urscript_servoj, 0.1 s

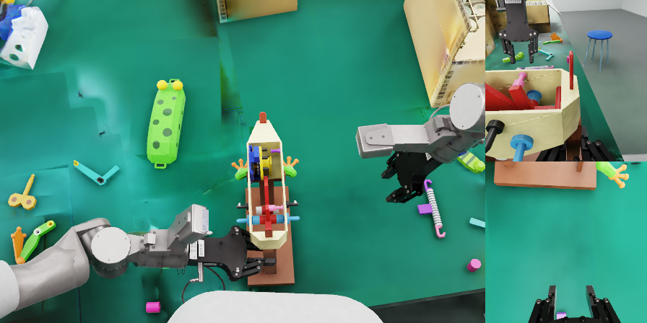R joints 88 57 -106 -86 29 16 61, 442 -232 95, 0 36 -93, 100 2 1, 39. L joints -66 50 113 -95 -56 -26 -28, 325 -8 96, -2 -97 -26, -100 2 0, 17. Camera 7 -6 1010, 48 3 -88, -4 -100 -6
servoj([1.5402, 1.0022, -1.8509, -1.5031, 0.5095, 0.2734, 1.0710]) # right
rq_move(112) # right
servoj([-1.1484, 0.8778, 1.9706, -1.6663, -0.9729, -0.4453, -0.4935]) # left
rq_move(193) # left

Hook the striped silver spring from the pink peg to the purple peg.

servoj([1.5816, 0.9627, -1.9414, -1.5457, 0.3359, 0.4171, 1.0868]) # right
rq_move(239) # left
